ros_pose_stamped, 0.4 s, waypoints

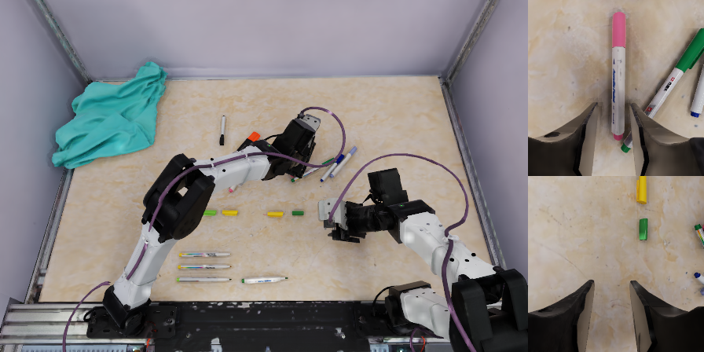R 207 -162 73, 16 76 -63, 97 0 24, 38. L 415 -89 22, 59 -31 -74, -48 -88 -1, 30. Camera -156 -26 969, 49 2 -87, 0 -100 -3
right_pose: {position: {x: 0.2072, y: -0.1620, z: 0.0726}, orientation: {x: -0.602, y: -0.672, z: -0.373, w: 0.215}}
right_gripper: {position: 0.0382}
left_pose: {position: {x: 0.4149, y: -0.0886, z: 0.0221}, orientation: {x: 0.904, y: -0.234, z: 0.348, w: 0.082}}
left_gripper: {position: 0.0300}

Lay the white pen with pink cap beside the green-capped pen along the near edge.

right_pose: {position: {x: 0.2075, y: -0.1627, z: 0.0723}, orientation: {x: -0.604, y: -0.672, z: -0.372, w: 0.213}}
right_gripper: {position: 0.0383}
left_pose: {position: {x: 0.4209, y: -0.0967, z: 0.0161}, orientation: {x: 0.897, y: -0.235, z: 0.363, w: 0.095}}
left_gripper: {position: 0.0311}
